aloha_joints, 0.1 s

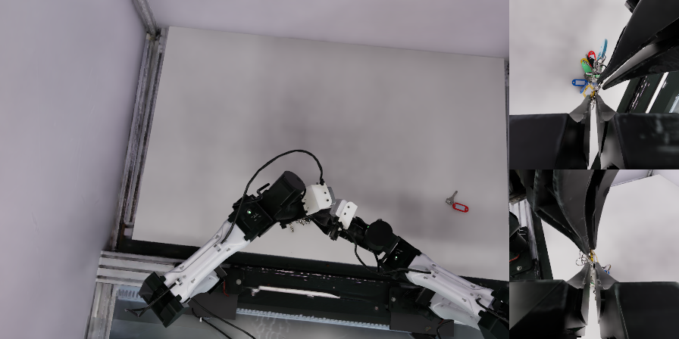R joints 57 73 35 30 -10 0, 190 50 204, 36 92 -13, 93 -37 -2, 1. L joints -42 70 67 -51 17 20, 197 84 214, 24 -61 -75, -92 -38 1, 3. Camera 11 173 1369, 23 3 -97, 11 -99 0
[-0.732, 1.215, 1.175, -0.884, 0.292, 0.348, 0.04, 1.000, 1.268, 0.604, 0.518, -0.183, 0.001, 0.01]

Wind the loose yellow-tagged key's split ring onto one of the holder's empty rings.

[-0.733, 1.230, 1.191, -0.899, 0.300, 0.371, 0.00, 0.995, 1.269, 0.604, 0.521, -0.187, -0.013, 0.00]
